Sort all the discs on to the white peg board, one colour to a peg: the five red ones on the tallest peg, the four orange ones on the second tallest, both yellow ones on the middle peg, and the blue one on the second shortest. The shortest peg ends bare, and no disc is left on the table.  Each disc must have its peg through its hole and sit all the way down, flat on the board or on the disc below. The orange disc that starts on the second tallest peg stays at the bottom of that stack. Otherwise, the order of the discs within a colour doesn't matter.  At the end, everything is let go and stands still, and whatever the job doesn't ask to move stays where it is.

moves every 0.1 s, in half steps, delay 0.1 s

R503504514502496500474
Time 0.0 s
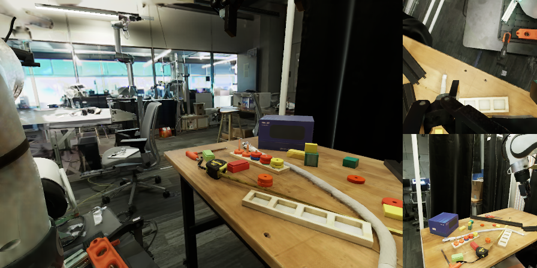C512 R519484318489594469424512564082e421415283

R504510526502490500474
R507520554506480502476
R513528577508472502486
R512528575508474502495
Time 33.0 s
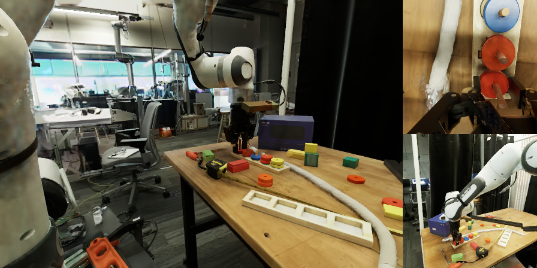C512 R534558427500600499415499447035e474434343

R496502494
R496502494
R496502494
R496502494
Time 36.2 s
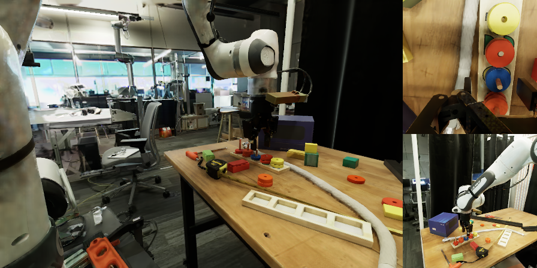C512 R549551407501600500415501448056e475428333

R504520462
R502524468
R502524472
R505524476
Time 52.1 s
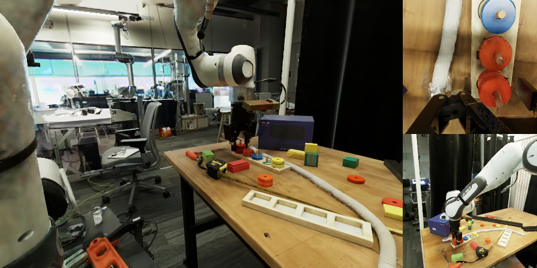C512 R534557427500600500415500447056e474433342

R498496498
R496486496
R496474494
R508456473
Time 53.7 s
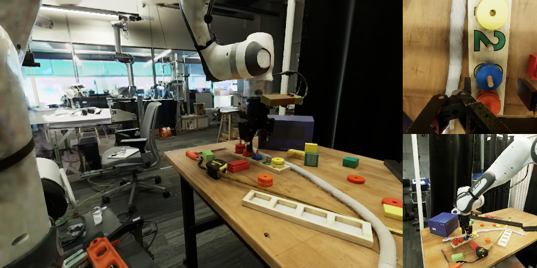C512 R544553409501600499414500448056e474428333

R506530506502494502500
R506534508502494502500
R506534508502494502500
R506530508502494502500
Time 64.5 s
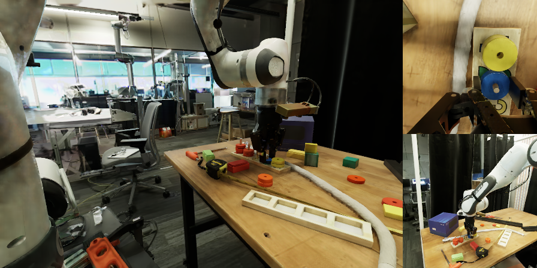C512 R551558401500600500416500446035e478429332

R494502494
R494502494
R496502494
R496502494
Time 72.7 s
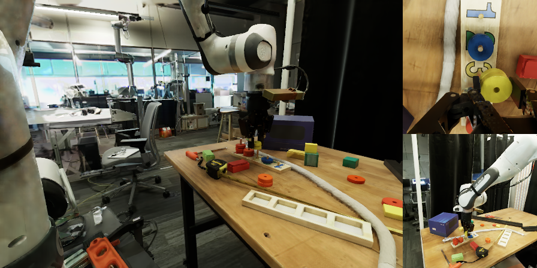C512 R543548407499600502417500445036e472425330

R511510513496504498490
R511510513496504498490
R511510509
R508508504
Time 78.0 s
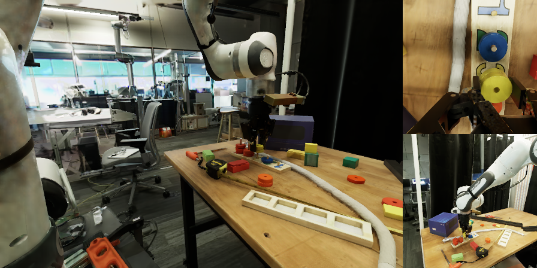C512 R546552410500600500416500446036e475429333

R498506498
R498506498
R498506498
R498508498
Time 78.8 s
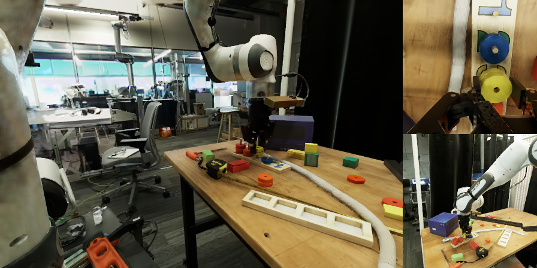C512 R546554410500600500416500446036e476429334

R498522496
R496516496
R496514494
R494512494
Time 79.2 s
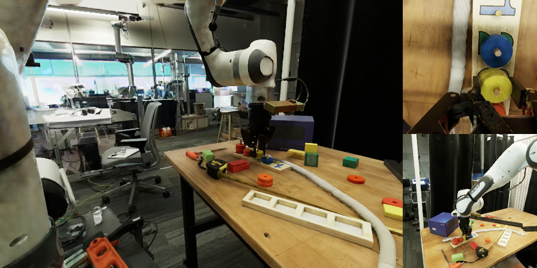C512 R546558410499600500416499446036e477431335

R494506494
R496504494
R496504494
R494502494
R494502494
R496502494
R496502494
R494502494
R494502494500500500520
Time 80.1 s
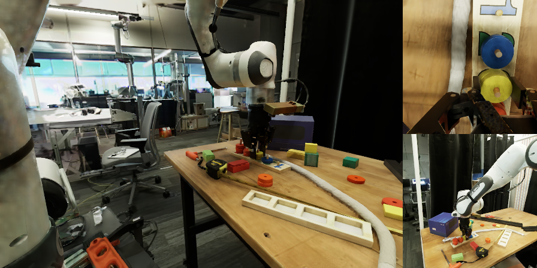C512 R546558410500600500416500446036e477431335

R494502494500500500519
R494502494500502500520
R496500494500502500514
R500496498500502500505
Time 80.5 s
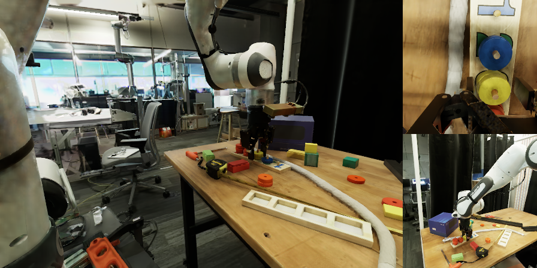C512 R545559410500600500416500446053e477431335

R500492500
R502492500
R500492500
R500492500
R500494500
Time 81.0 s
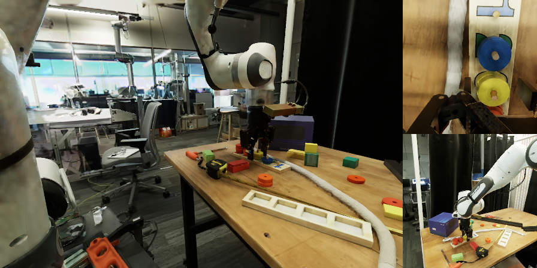C512 R545559410500600500416500446056e477431335

hold
hold
R496486496
R494474494
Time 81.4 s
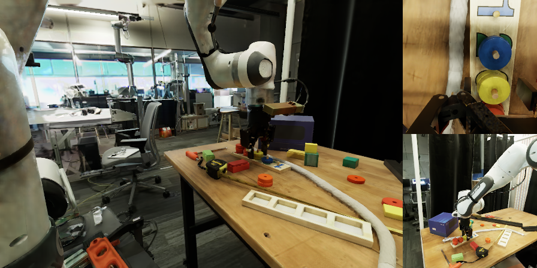C512 R545558410500600500415500447056e477430334

R494452494
R492438492
R488420473498508502500
R487408453498516502500
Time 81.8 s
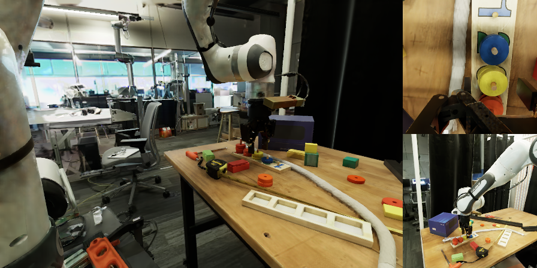C512 R546551410501600501415502448056e474427332

R484422427498528504500
R478442407498534504500
R475464409500534504500
R470484406500536506500
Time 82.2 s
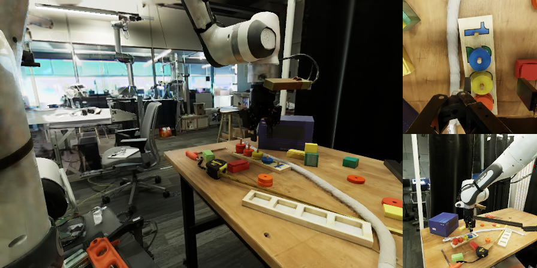C512 R546541401502600500409502458056e469422326

R470492406500538506500
R473498419502534504500
R477504419502536502500
R479508421504536500500
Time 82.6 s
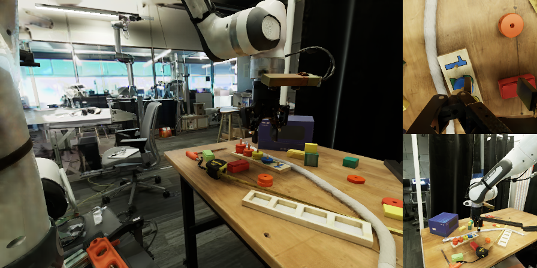C512 R544540386500600498403500478056e464418319

R482512427504534500500
R484520439506530500500
R487526453506524500500
R490528465506520500500
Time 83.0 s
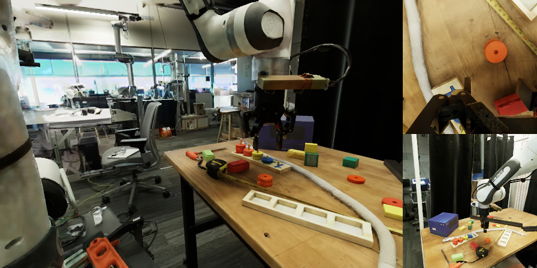C512 R542543375500600498400500493056e461416315

R492526474504516500500
R495522480504512500500
R497516488504510500500
R500514494504508500500
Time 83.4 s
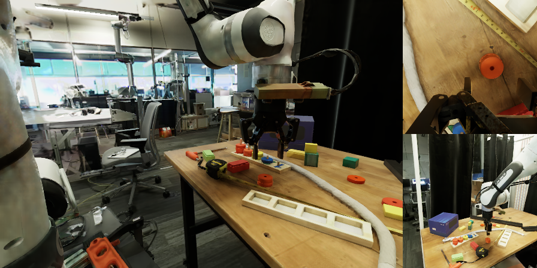C512 R541547370500600498400500500056e460416314

R500514498504506500500
R500516502
R502520502
R504518504
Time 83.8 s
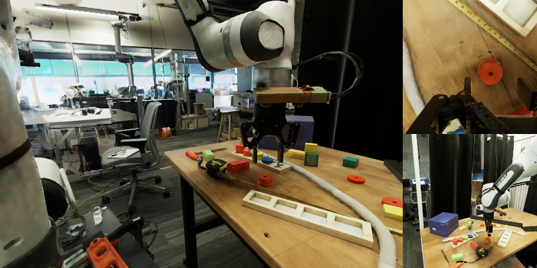C512 R540548369500600498400500501056e460416314

R506516506
R506512508
R508510508
R508510508
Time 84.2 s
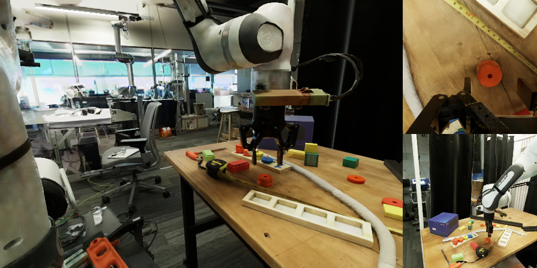C512 R540549369500600499400500502056e461416314

R508510508
R506510506
R506508506
R504504504
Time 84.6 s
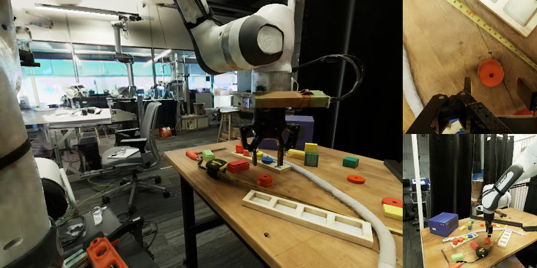C512 R540550369500600500400500503056e461416314

R504500504
R504498504
R504496504
R502498504
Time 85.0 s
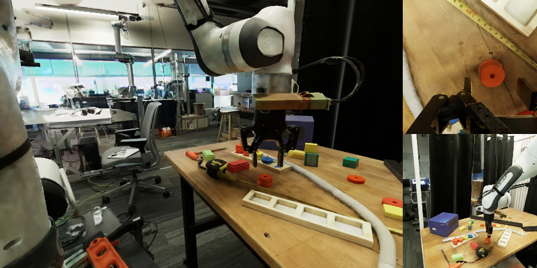C512 R541550370500600500400500503056e462416315

R502498502
hold
hold
hold
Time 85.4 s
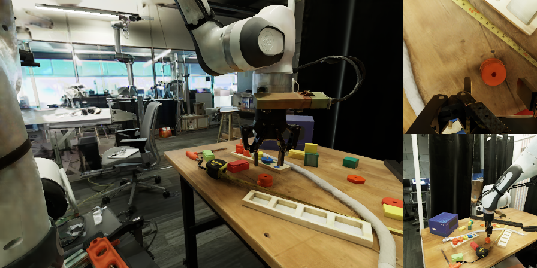C512 R541550370500600500400500502056e462416315

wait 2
R494510500
R492522498
R492534498
R494540498
R496542500
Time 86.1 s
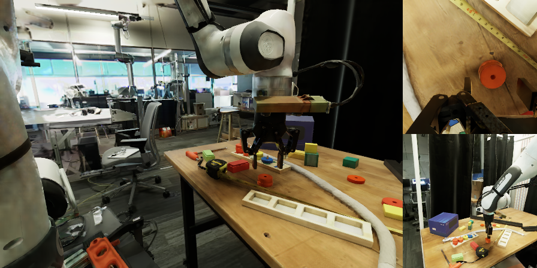C512 R540553370499600500400499502056e463417316

R496536500
R494530498
R496524498
R496522498
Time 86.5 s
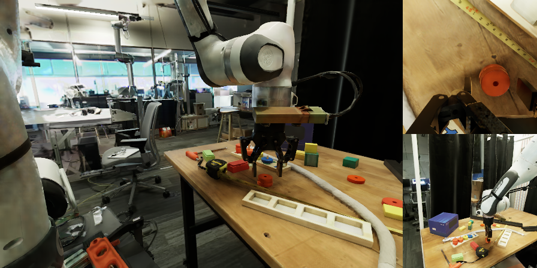C512 R540558370499600499400499502056e466418318

R496522498
R494520498
R494514496
R494508496
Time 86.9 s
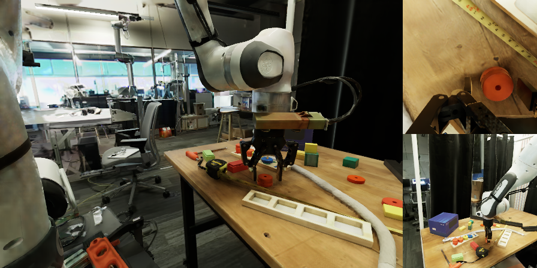C512 R540561370499600499400499502056e468419319

R496504496
R496502496
R496502496
R494502496
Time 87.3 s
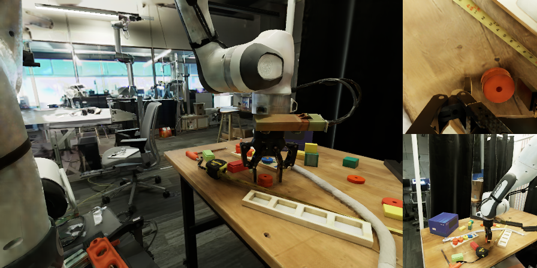C512 R540561370499600500400499502056e468419319

R494500496
R494498498
R496496498
R498494500
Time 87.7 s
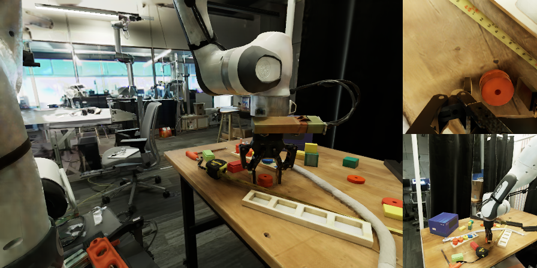C512 R540562370500600500400500502056e468419319

R498492500
R498492500
R498494498
R498496498
hold
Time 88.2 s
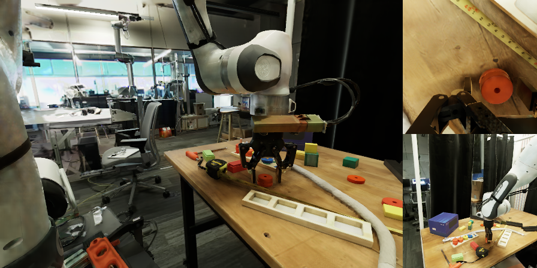C512 R540561370500600500400500502056e467419319

hold
hold
hold
R500502500500500500460
R500502500500500500460
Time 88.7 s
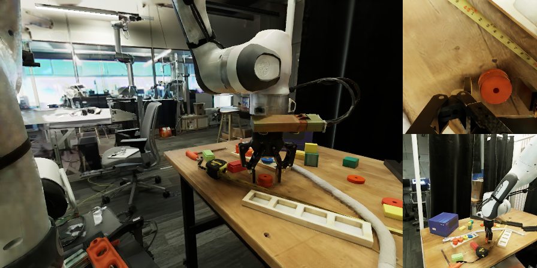C512 R540561370500600500400500502053e467419319

R500502500500500500460
R500500500500500500460
R500502500500500500463
R500502500500500500464
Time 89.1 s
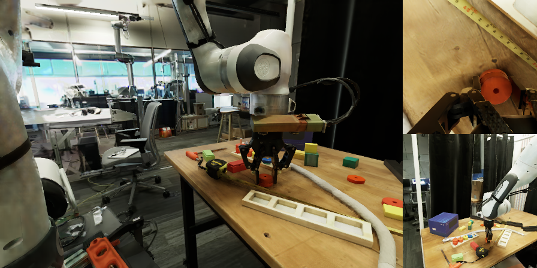C512 R539561370500600500400500502036e467419319

R500500500500500500464
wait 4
R498488498
R494476496
R494456496
R494438494
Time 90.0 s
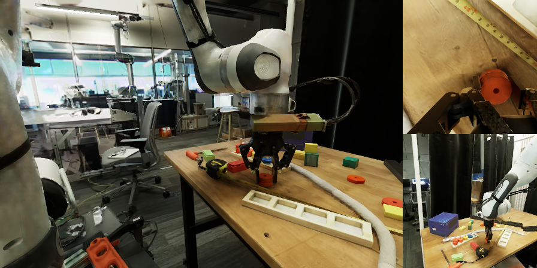C512 R540560370501600501400501502036e466418318

R492412506498496502490
R493392516498492502490
R497388550498480500490
R501392580498470500490
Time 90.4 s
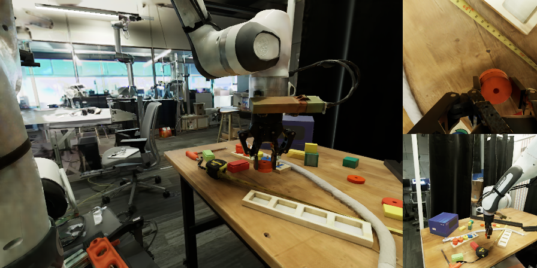C512 R539548372500600501400500499036e460416314

R502422598496464500490
R504452604496462500490
R508478598494464502490
R514496597494464502490
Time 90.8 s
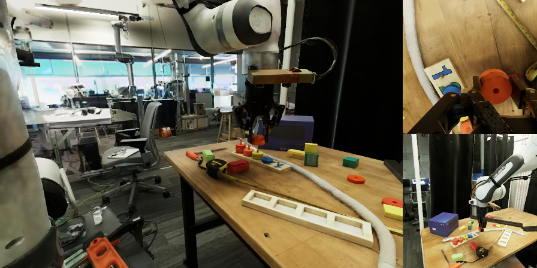C512 R537536386501600503402502482036e458415315

R518508599492464502490
R522512597492466500490
R522518599492464500490
R522522599492464500490
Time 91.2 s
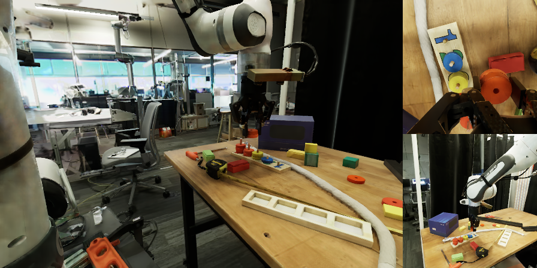C512 R537536400501600503406502466036e462418320

R520522595494466500490
R520520573494474500490
R520528559492480500490
R519530547492484500490
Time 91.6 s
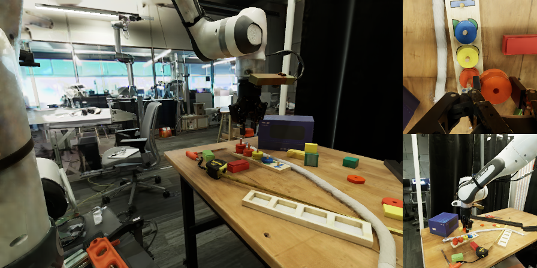C512 R537538410500600503411502454036e466421326

R518532541492486500490
R516532537494486500490
R516528531494488498490
R516524527494490498490
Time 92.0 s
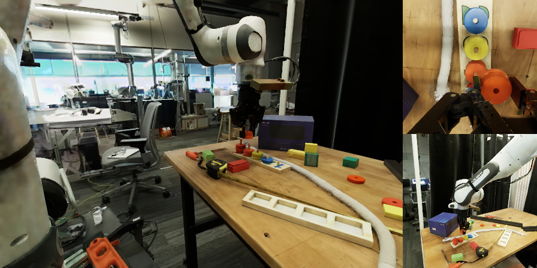C512 R538542415499600503414501449036e470424330

R515522521494492498490
R513524517494494498490
R513526513494496498490
R513526513494496498490
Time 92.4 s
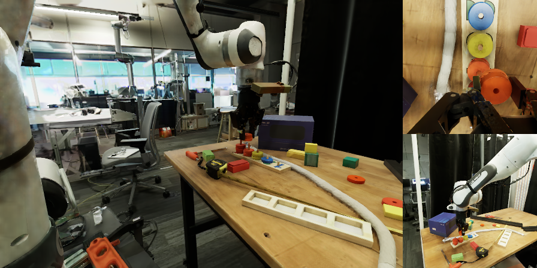C512 R538544416499600502415500447036e471425332

R515522513496496496490
R515516513496496496490
R515512513
R515510513
